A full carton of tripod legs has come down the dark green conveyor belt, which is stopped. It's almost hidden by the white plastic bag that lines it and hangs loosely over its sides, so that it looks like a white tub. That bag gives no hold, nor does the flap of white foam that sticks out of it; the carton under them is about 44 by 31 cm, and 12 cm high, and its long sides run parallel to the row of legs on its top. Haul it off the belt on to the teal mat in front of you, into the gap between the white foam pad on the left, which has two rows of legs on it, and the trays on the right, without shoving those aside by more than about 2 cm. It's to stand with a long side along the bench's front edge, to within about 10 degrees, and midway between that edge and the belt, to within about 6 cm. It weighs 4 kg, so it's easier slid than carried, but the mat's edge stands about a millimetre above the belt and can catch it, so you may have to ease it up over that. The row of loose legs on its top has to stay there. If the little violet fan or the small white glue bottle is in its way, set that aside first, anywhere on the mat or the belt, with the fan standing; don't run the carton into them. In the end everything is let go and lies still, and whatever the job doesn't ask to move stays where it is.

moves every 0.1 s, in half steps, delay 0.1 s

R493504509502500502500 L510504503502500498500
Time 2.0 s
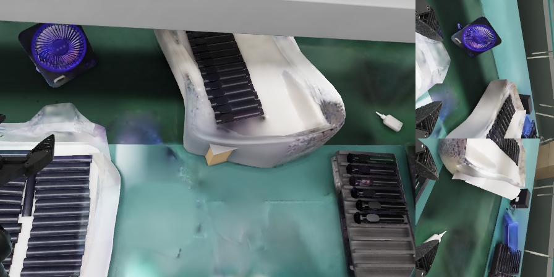C568 R655646316465558574590500543092e625640213 L435643308527556578594502466092e467636199

R485508517502498506500 L518508505504500496500
R478512522503498508500e509496491 L527508506506502496500
R485508517e519494481 L521506506
R485512511500498504500 L521506506504500496500e507498483
R481512517502498506500 L525508506506500496500e506498479
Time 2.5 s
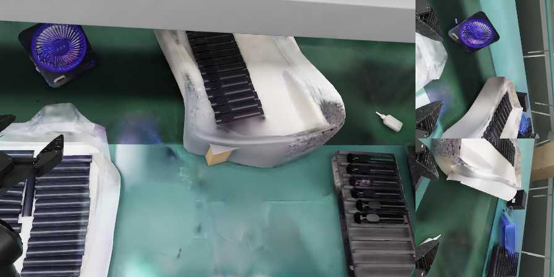C568 R652647319462555575590503543092e626639212 L439645309529553580594500466092e471638199

R480512522503498508500e512496493 L524512502504502496500
R480510522503498508500e519494489 L526512504504502496500
R483514517500498506500 L527510506504500496500
R479516518501498508500 L529512506504500494500
R478512522503498508500 L527510506506500494500e504496476
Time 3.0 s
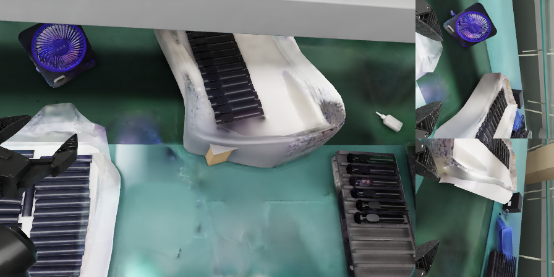C568 R648650324458551575589507545092e628639211 L445647311531549582594498466092e474638196

R485506515e517494491 L516506505e490490471
R485506515500500504500e523492486 L514512499500500498500
R487514513498498504500 L522510504502500496500
R477514518501498508500 L529510506504500494500
R480510522503498508500 L529508506504500494500e500494478
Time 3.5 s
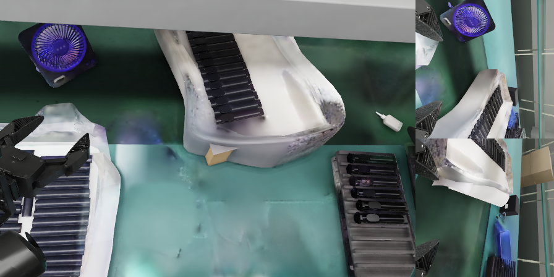C568 R644653329455548576588511545092e629638212 L449649312532545584594495466092e476638192

R478510522503498508500e512496499 L529510506504500494500e494490472
R480510522500498506500e518494497 L524514502502502496500
R481514515498498506500 L527512506504500494500
R481510515500498506500 L523512506504498494500
R481508517500500506500 L524510504501500492500e490490477
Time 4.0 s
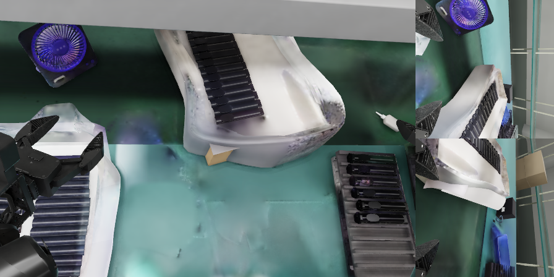C568 R640655334452545575587515547092e631638213 L456651314534540585594492467092e478637189

R480510522500500506500e512496501 L525510506501500492500e480486471
R476510522501498508500e518494501 L522516502500500496500
R479514516498498506500 L528516504502500494500
R479514518500498506500 L529514506501498492500e497492482
R478510522501498508500 L527514506501498490500e486488479
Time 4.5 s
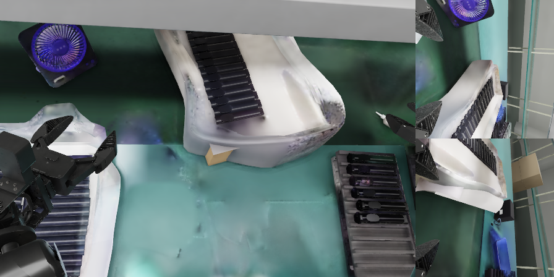C568 R635658338449542575586520547092e632638215 L462653316535535587594487467092e478636186

R478510522501498508500e511496509 L526516502500500494500
R481506519500500506500e516494505 L522514502500500494500
R483512513498500504500 L525510506501498492500
R479512516496498506500 L525510508501498492500e483488485
R477510520499498508500 L529510510499498492500e471486482
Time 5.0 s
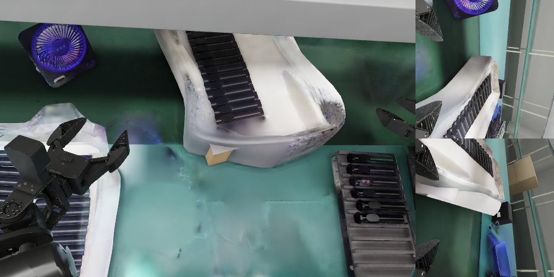C568 R630660343447539575585525547092e633638217 L467655318536532588593481469092e478635183

R478508522499498508500 L526518502498500494500
R475510520499498508500e511496511 L528514504499500490500
R475510520499500508500e513494509 L527512506499498490500e489494493
R479514518498498504500 L527510508499496490500e481490491
R481510515498498504500 L524514502498500494500
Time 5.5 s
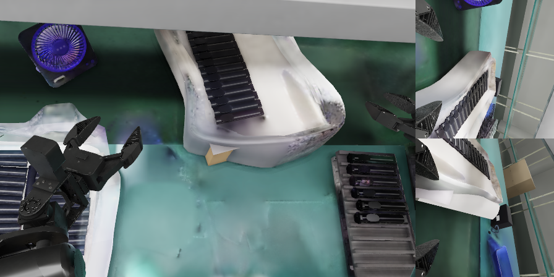C568 R625663348443536574582531548092e633637221 L473657320536529589592474471092e475633181

R481506517498498506500 L526514504497500492500
R479508520496500506500 L525512508497498492500
R475508520496500506500e507496516 L529510510497496490500e484494499
R475508520496498506500e509494515 L529510510497496490500e474492498
R479510518496498504500 L530516504495500492500
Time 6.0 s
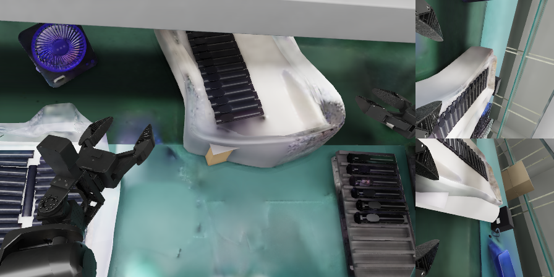C568 R620665352441535573580536548092e633637225 L479660322536528589591466474092e474633181

R475508520496498506500 L528514504495500490500
R475508518497498508500 L527510508495498490500
R481506513 L519506509497498492500e482496503
R481506513496500504500e509496509 L521506508497498492500e476494502
R477508516496500504500e509494513 L524516504494498494500
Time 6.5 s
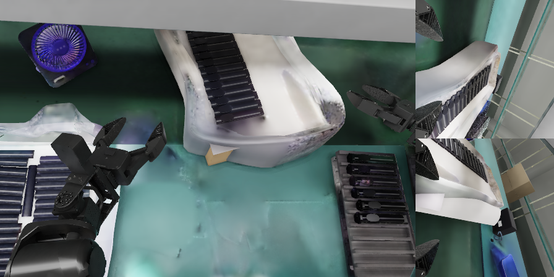C568 R616667357439534571578541547092e633637230 L485662323536528589588459477092e473633182

R477510516494498504500 L531514506491498491500
R475510518494498504500 L531508510493498488500
R475506520494498504500 L529504512495498490500e489502511
R473508518494498506500 L529508510495498490500e483498511
R483504511 L518508505496500494500
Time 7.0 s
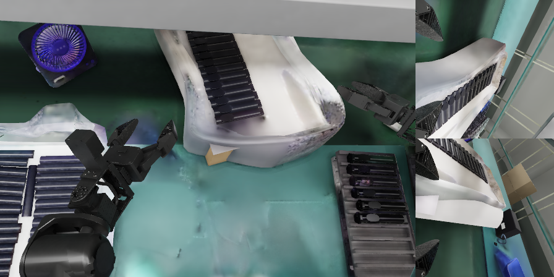C568 R610669361437535569576546546092e633635235 L491665325537530588585451482092e472634184

R481506511496500502500 L521508506494500494500
R479508514494500502500e505494516 L523508510491498493500
R473508516492498505500e508492521 L529508512491498491500e493504519
R477510516492498505500 L529508512489498491500e487502519
R475508518492500505500 L529510510489498493500
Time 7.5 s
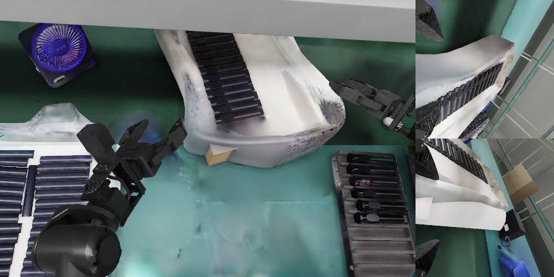C568 R605671364436537567574550544092e633634240 L497667327537534586582444487092e471635187

R479504512 L521504508494500494500
R479502512496498502500 L523506508491500493500
R477506512492498503500 L523508510489498493500e490504523
R473506514490498503500 L527506512487498491500e488504525
R473506516492500503500e502490524 L527510510487500493500
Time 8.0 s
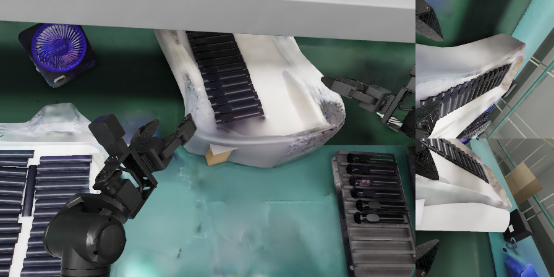C568 R600673367434539564573555541092e631633245 L503669329538539584578437494092e471636192

R477504514494500500500e505490520 L523508510490500495500
R479506510492498501500 L525508510487500493500
R477504512490498501500 L527508512485500493500
R473504514490500501500 L527506514485500493500e491504539
R471502514492500501500 L527504514485500493500e485502537
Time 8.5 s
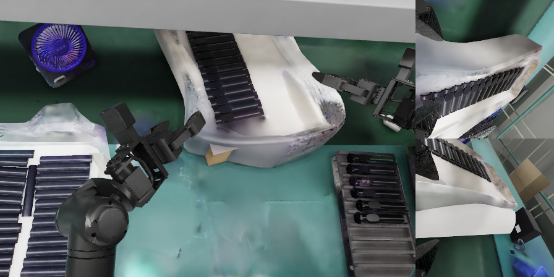C568 R595675370434544561572558537092e631631251 L509672331540547578574433503092e472638199

R481502509 L517506509490502497500
R484502507494498500500 L517504509490502497500
R482506507492500501500e503488518 L517506509488502497500
R479502510494500500500 L521502510490502497500e492500533
R484504505494498498500 L517504509490500497500e488498529
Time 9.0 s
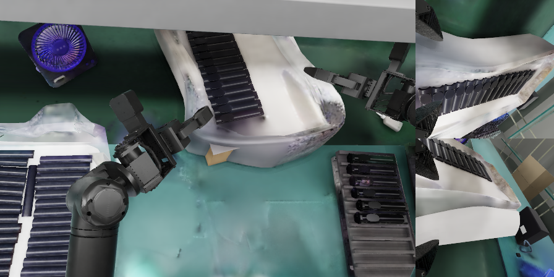C568 R590676373433547558572561533092e629629256 L514674333543554572571430510092e471639207

R486502505494500498500 L515506507490502499500
R486500507494500498500 L513504507490502499500
R484502505 L513502507490502499500
R488500505496500500500 L513502507492502499500
R488502503494500500500e505490512 L513502507494502498500e488496521
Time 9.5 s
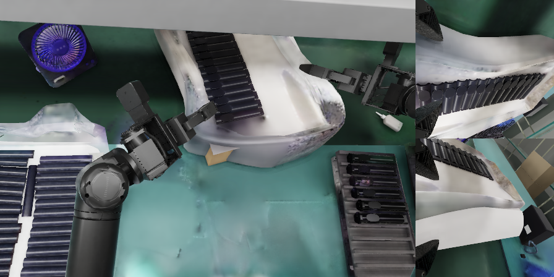C568 R587676374434550556572562530092e628627259 L517675335544560567570431515092e470639213

R488500503e507490512 L510504505494500498500e483494517
R492502503496498498500 L508506503492502501500
R492502503 L510504501492502499500
R492500505496500498500 L508500505
R492502503 L508502503494502498500
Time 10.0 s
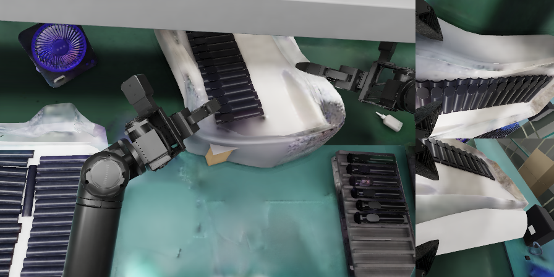C568 R585677375434552554573563528092e628625262 L519676336546563563569431519092e468638218

R488500503496500498500 L510502503492502499500
R494502500 L504500506
R492498503 L508500503496502500500e489494511
R492502501498500500500e508492505 L508504501494502500500e487494515
R488502501496500500500e509490509 L508504503494502500500
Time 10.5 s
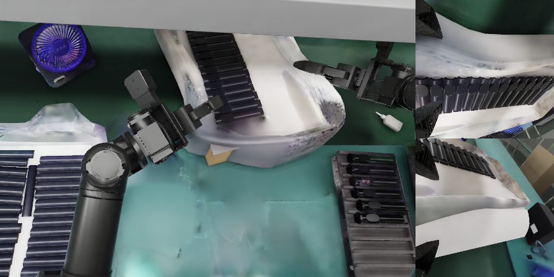C568 R583677375434554553573563526092e627624263 L521676337547566559569431522092e468638221

R494504502496500498500 L508504503494502498500
R494500502 L506500504
R496500500 L504500502
R496500498
R496500498
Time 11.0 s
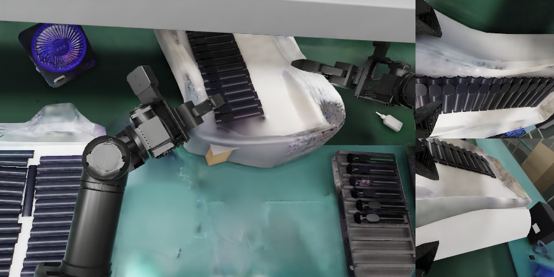C568 R582677375435555552574563525092e628623264 L522677337548567556569432523092e468637224

R496500498
R496500498
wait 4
R492504495 L506504500
R485508489 L512510497
R487508491 L510508497
R491508493 L508510495
R489506493 L508510497
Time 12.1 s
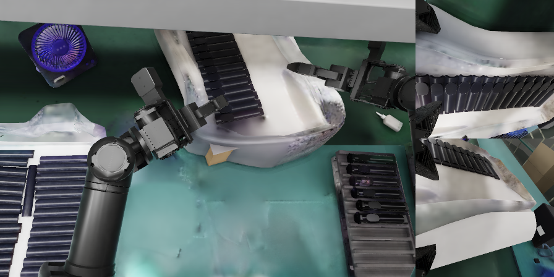C568 R580679374435556551573563525092e627624263 L524678337548567556569432523092e469638224

R487506491500498500500 L512510495498500500500
R487506493e508500495 L512508497e494498500
R490504495 L510508501e492496503
R496508494 L508506501
R494504496 L506504502
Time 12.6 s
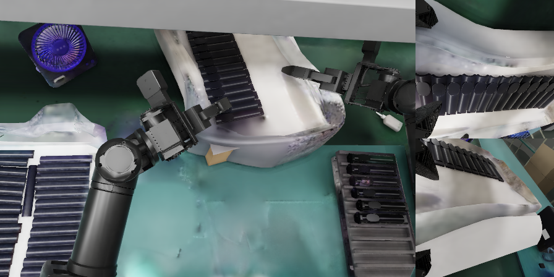C568 R576680372434556551573563526092e627625261 L526680336548568556569432524092e469638224

R494502498
R494500498 L504498504
R494500498 L506498506
R492498499 L506500504
R494498498e512498499 L508500503
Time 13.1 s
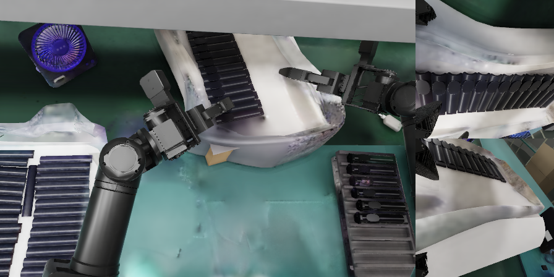C568 R575681371434556551573563526092e626626261 L528680337548568556569432524093e469638225

R494498498e514496499 L510498503e492496505
R494500496 L512496501e490496505
R492500497 L516494499
R488498497 L518492499502502496500
R486498495500498504500 L520490501502502494500
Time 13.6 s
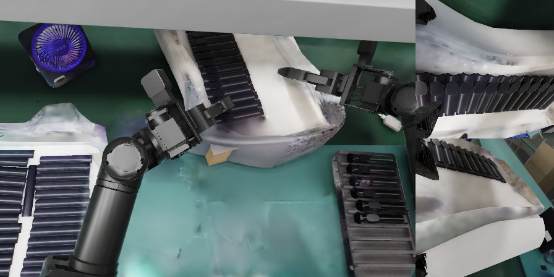C568 R574680371435556551574562525093e628626260 L528680337546569556570433525093e468637225

R486498495 L520490501502504494500
R481496493 L522488500502504494500
R479496494498496504500 L526486500504504494500
R477496492498496504500e506494506 L526486500504502494500
R477496492498496504500e506496504 L526486500504502494500
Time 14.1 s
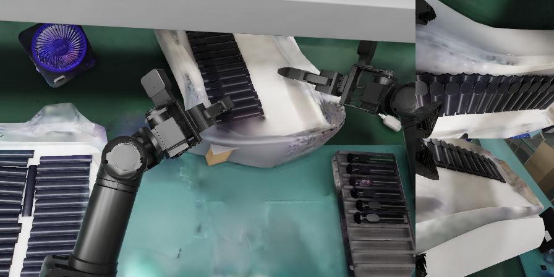C568 R574680371435556551574563525093e628626260 L528680337547569555570433525093e468637225

R477496492500494504500 L526486500503504492500e496498502
R477496492500496506500 L526486500503504492500e496498502
R477496492500496506500 L526486500504504494500
R477496492498496504500 L526486500504502494500
R477496492498496504500 L526486500502502494500
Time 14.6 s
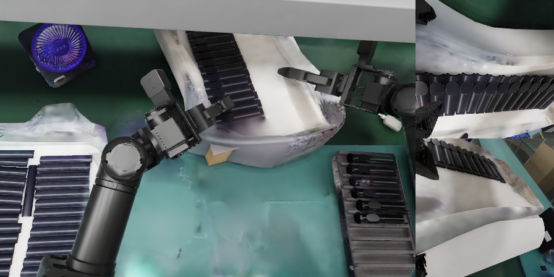C568 R574680371435556551574563526093e629625260 L527680337547569556570433525093e467637225

R477496492 L526486500502504494500
R477496492498496504500 L526486500504504494500
R477496492498496504500 L526486500504504494500
R477496492500496504500 L526486500504504494500
R477496492500496506500 L526486500504504494500
R477496492498496506500 L526486500504504494500
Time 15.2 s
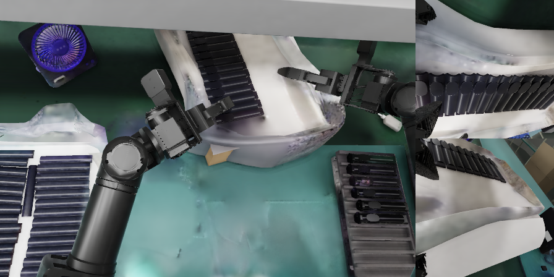C568 R574681371435556551574563526093e629625261 L528680338546569556570433525093e467637225

R477496492 L526486500504504494500
R477496492 L526486500504504494500
R477496492 L526486500504504494500
R477496492 L526486500504504494500
R471490492500496506500 L532482498503504492500
R465486493500494506500 L536480497503504490500
R459482493501494508500 L538478497503506490500
R453478491503492510500 L542476497505506490500
R447474492503492512500 L544474499505506488500
R443470492503492512500 L548472498505508488500
R441470490503490512500 L546472497505508488500
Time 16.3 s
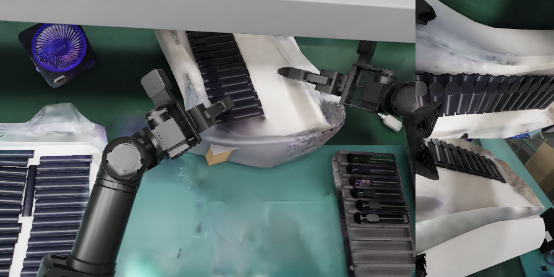C568 R574681371435556551574562526093e629625261 L528680338546569556570433525093e467637225

R441472488503490514500 L546474495505506488500
R439472487503490514500 L547474490503506486500
R439470483503490514500e500500500 L549474486503508486500
R438472479501488514500e504500500 L549474480503508488500
R436472475501488514500 L550474474503508488500
R438470471501488514500 L552476472501508488500
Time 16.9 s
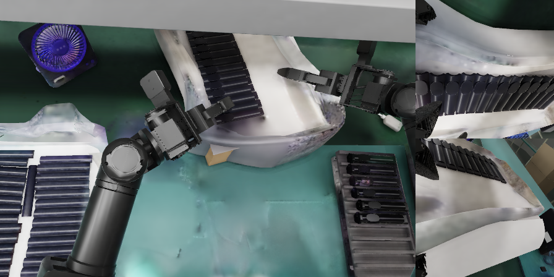C568 R574681371435556551574562527093e630625260 L528680337547568556569432525093e467637224

R437470469499488514500 L550478470501508488500
R437470469499486516500 L552478470501508488500e497500488
R437470467499486516500 L552478470501510488500e497500490
R437470467499486516500 L552480468501510490500
R437472467499486516500 L552480466499510488500
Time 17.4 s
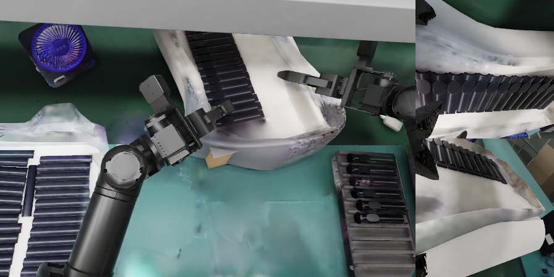C568 R574681369434556550574561528093e631625259 L528680334547568556568432526093e466637222

R437472467499486516500 L552480466499510488500
R437472465499486516500 L552482466499510488500
R437472463499486516500 L550482466501510490500
R437472463499486516500 L550482466501508490500
R500500500500500500500 L500500500500500500500
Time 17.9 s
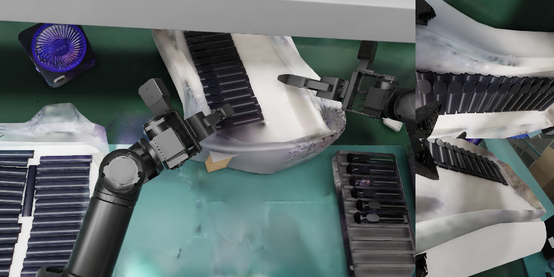C568 R573680366433556549573562529093e633626258 L527679332546569556568432528093e466637220

R500500500 L500500500
R495498508 L502498500
R494496506 L502496506
R494496504e496498506 L502498506
R496498502 L502496506
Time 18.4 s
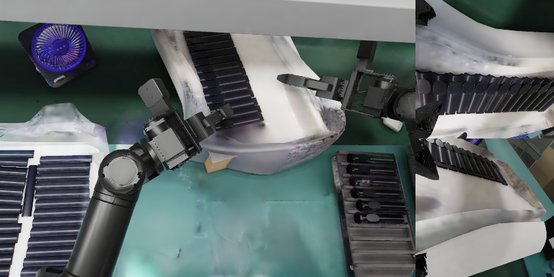C568 R573680366433556548573562529093e632626258 L527680332546570555568433528093e466637220

R496496502 L504496502
R496496502 L504496502
R496496504500504502500 L504498500504502498500
R496496506498510502500 L506498498508506497500
R492496501498506504500 L510496497506506498500
R488496497 L514494499
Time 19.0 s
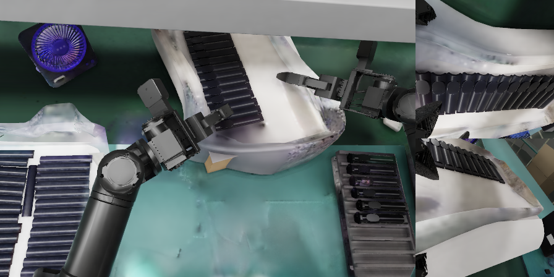C568 R573680367434556551574563526093e631626257 L527680332547568556569432525093e465637220

R479494494500498504500 L520490499502504496500
R469492490500496506500 L528486498504504494500
R465488491501494508500 L532482500503504492500
R459486489501494508500 L536480499503504492500
R453482489501492510500 L540476499505506490500
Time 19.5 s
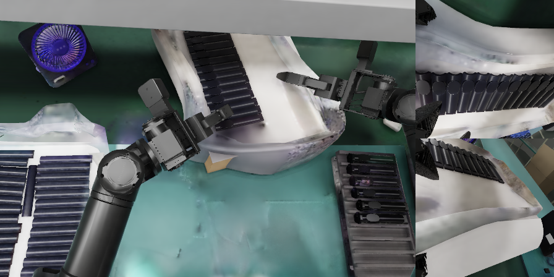C568 R573680367434556551573563526093e631627257 L527680332547568556569432524093e465637220

R449478490501492512500 L544474499505506490500
R443474488501492512500 L548470498505506488500
R437472487501490514500 L552468498505508486500
R437472485501490514500 L554468496505508486500
R437472483501490514500 L554468494505508486500
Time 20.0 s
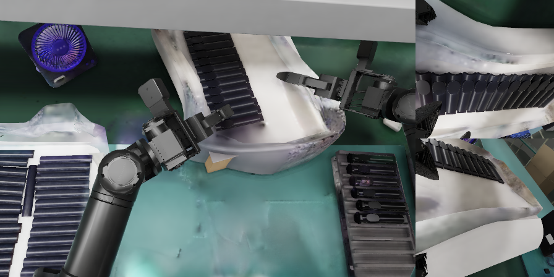C568 R573680368434556551573563526093e631627257 L527680332547568556569432524093e465637220

R434472479501490514500 L553468490505508486500
R434472475501488514500 L555468486505508486500
R432470471501488514500e500502496 L555468480505508486500
R431470469501488514500e502502496 L556468476503510486500
R431470467499486516500 L556470476503510488500
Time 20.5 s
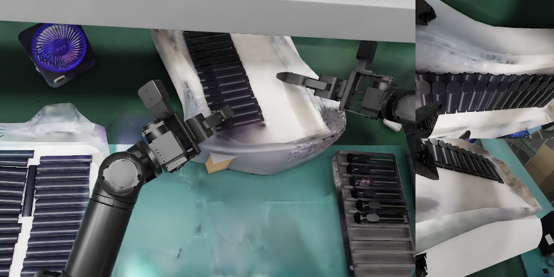C568 R573680367435556552574562527093e632627257 L527679332547568557569431525093e465637219

R431470465499486516500 L556470474503510488500
R431470465499486516500 L556470474503508488500
R431470463499486516500 L554470474503508486500
R431468463499486516500 L554470476503510486500
R431468463499486516500 L552470476503510486500
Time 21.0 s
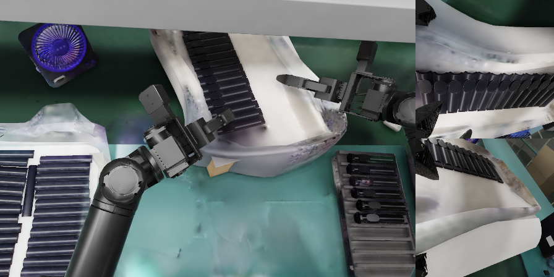C568 R572680366434556551574561528093e633627256 L528679329547568557568431525093e466637216

R431468461499486516500 L554470474503510488500
R431468461497486518500 L554470474501510488500
R431468461497486518500 L552470474501508488500
R433468461499486516500 L552470474503508486500
R433468461499486516500 L552470476503508486500
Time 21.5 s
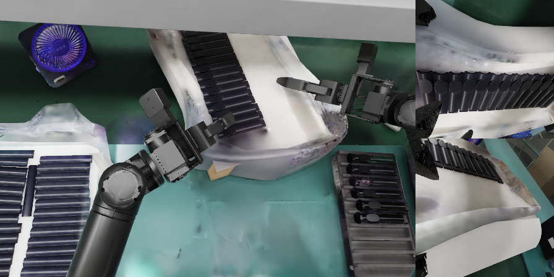C568 R572680364434555550573561529093e634627254 L528679326547568556568432527093e465637214

R433468463499486516500 L552472476503510486500
R433468461497486518500 L552472476503510486500
R433466461497486518500 L552470474503510486500
R431466461499486516500 L552472474503508488500
R431468459499486516500 L552472474501508488500
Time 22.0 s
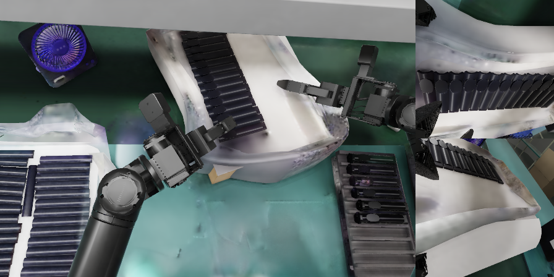C568 R572680362433555549573561530093e635627253 L529679323548568555567431527093e465637212

R431466459499486518500 L552472474501508488500
R431466461497486518500 L552472474503508486500
R431466461497486516500 L552472474503510486500
R431466459499484516500 L550472476503510486500
R431466459499484516500 L550472474501508486500
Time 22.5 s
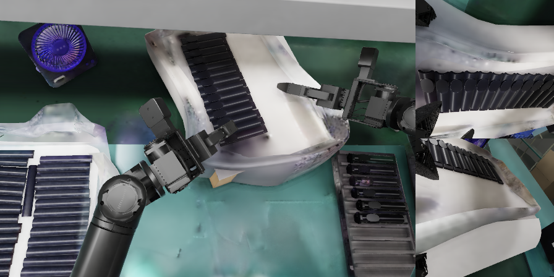C568 R572680360432555549573561531093e636628252 L529679321548569555567431528093e465637209

R431466459499486518500 L552472474501508488500
R431466459497486518500 L550472474503508488500
R433466459497486518500 L550472476503508486500
R433466459499486516500 L550472476503508486500
R431466459499486516500 L550472476503508488500
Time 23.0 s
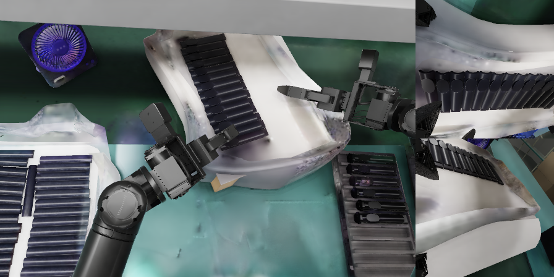C568 R572680358432555548572561532093e637628251 L530679318548569554566431529093e466637207

R431466459497484518500 L550472476501508488500
R431466459497484518500 L548472476501508488500
R431466459497486518500 L548472476503508486500
R431466459499486516500 L548472476503508486500
R433466457499486516500 L548472476503508486500
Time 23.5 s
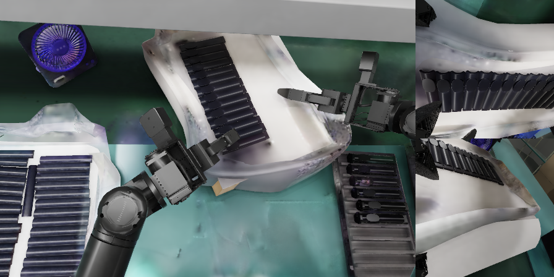C568 R572680356431555546571562534093e638628250 L530679315548569554566431530093e466637205

R433466457497486516500 L548472476501508488500
R431466457497486518500 L548472476501508488500
R431464457497484518500 L549472478503508488500
R433464457497484516500 L549470478503508486500
R433466457497486516500 L547470478503508486500
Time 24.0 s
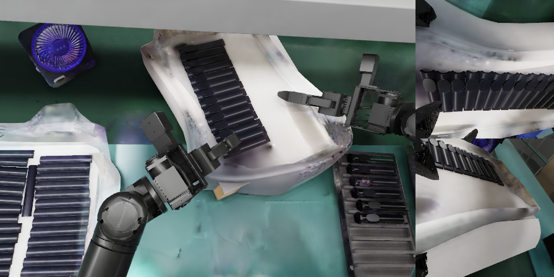C568 R572680354430555545571562535093e639628249 L531678312548570553566431531093e466637202

R431466457499486518500 L547472478501506486500
R431464457499486518500 L546472476501506486500
R435468459497486516500 L543474483503506488500
R439472462497488514500 L537474487503506490500
R500500500500500500500 L500500500500500500500
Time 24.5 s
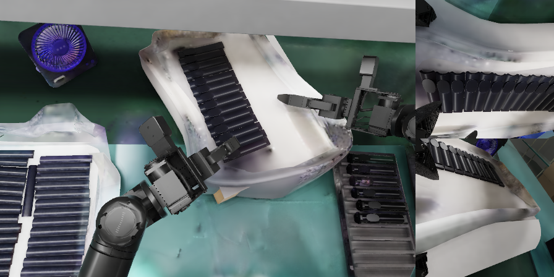C568 R571680351429555544570562536093e639628248 L530679310548570552565431532093e466636201

R500500500 L500500500
R488492497 L514492497
R488492497 L514492497
R488492497 L512492497
R488492497 L512492497
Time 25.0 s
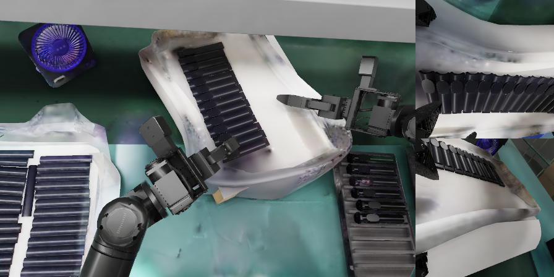C568 R571680351429555544570561536093e639628247 L530679310547571552566432533093e466636200

R488492497 L512492497
R490494499496502504500 L512494495502504498500
R490496501494506504500 L512496495504508500500
R486496497496502504500 L514496495504508498500
R481496493 L518494497504504496500
